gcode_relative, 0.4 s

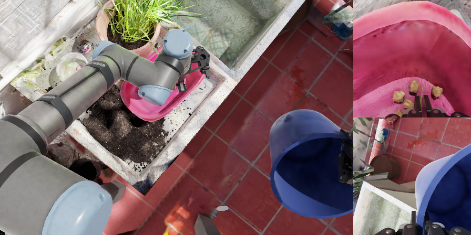R 482 -294 433, 46 0 -89, -89 -1 -46, 12. L 590 100 23, 0 0 -100, -80 -59 0, 8. Camera 319 1 960, 15 6 -99, 36 -93 0

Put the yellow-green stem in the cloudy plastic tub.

T1 G91 G1 X0.0 Y0.0 Z0.0 A0.0 B0.0 C0.0 S0.0
T2 G91 G1 X0.0 Y0.1 Z11.1 A0.0 B0.0 C0.0 S0.1
